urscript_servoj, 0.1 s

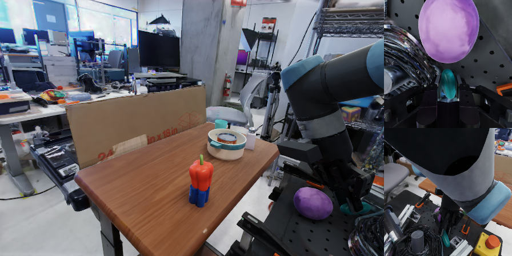R joints -202 -75 133 -120 -107 -69, 298 -52 42, -52 -10 -85, 69 -64 -34, 21. Camera 354 406 300, 59 -71 -37, -75 -66 8
servoj([-3.5235, -1.3144, 2.3230, -2.0991, -1.8620, -1.2128])
rq_move(191)

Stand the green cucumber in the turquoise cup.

servoj([-3.5106, -1.3372, 2.2875, -2.0407, -1.8563, -1.2018])
rq_move(255)
